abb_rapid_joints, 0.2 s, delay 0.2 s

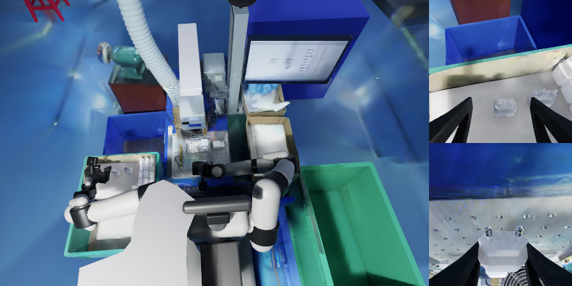R joints -50 28 -90 -112 -78 7 -74, 361 44 34, 49 -1 -87, 5 100 1, 40. L joints -20 88 -56 -74 79 -24 -31, 386 553 57, 80 -17 -57, -21 -98 0, 56. Camera -178 18 1226, 50 -3 -87, -7 -100 0
T_ROB_R: MoveAbsJ [-49.5,28.0,-89.9,-112.4,-77.9,7.4,-73.6], vmax, fine, tool0;
T_ROB_R: g_MoveTo 40.4;
T_ROB_L: MoveAbsJ [-19.8,87.6,-56.2,-74.3,79.3,-24.2,-30.9], vmax, fine, tool0;
T_ROB_L: g_MoveTo 56.5;

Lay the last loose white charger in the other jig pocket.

T_ROB_R: MoveAbsJ [-53.2,19.1,-78.0,-98.3,-70.6,-5.9,-70.4], vmax, fine, tool0;
T_ROB_R: g_MoveTo 34.7;
T_ROB_L: g_MoveTo 57.4;
